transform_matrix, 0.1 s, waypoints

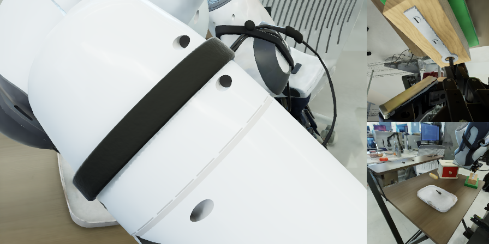R 553 -234 90, -8 -65 -76, 99 -13 0, 13. Camera -97 213 690, 74 -22 -63, -17 -98 15
matrix: 0.103 0.991 -0.083 0.553 0.751 -0.132 -0.647 -0.234 -0.653 0.004 -0.758 0.090; gripper: 0.013

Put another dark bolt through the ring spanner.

matrix: 0.099 0.991 -0.091 0.552 0.750 -0.134 -0.648 -0.234 -0.654 -0.004 -0.756 0.086; gripper: 0.000
